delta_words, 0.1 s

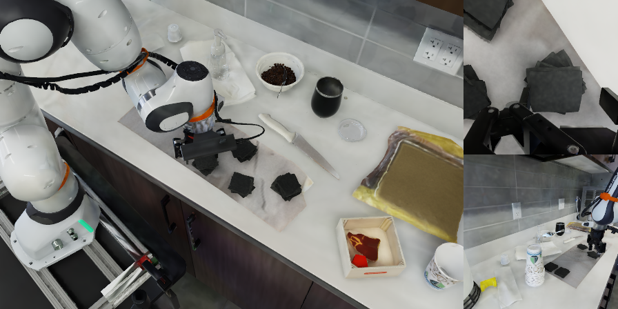R -84 1018 684, 1 100 -1, -97 0 -26, 76. Camera 1043, 0 82 57, 100 0 0

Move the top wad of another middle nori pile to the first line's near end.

R right 8 down 3 tipaway 1 ccw 1
